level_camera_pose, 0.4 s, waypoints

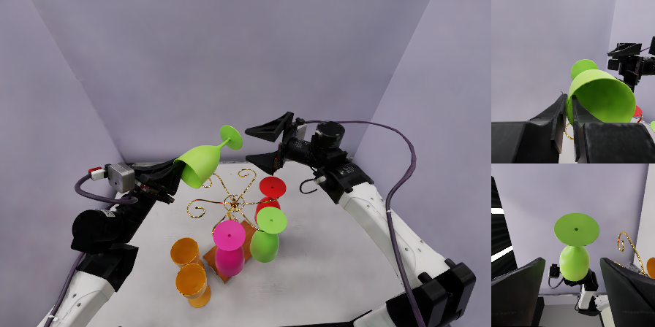R 15 376 428, -87 2 49, 1 100 -3, 78. L -155 373 361, 50 -46 73, 82 -2 -58, 5. Camera 831, 0 72 69, 100 0 0
R504594357413502549501600497078 L461593340550454573582498442005

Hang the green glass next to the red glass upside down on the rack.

R504593358414500550500600500078 L463591340553450568579501439000
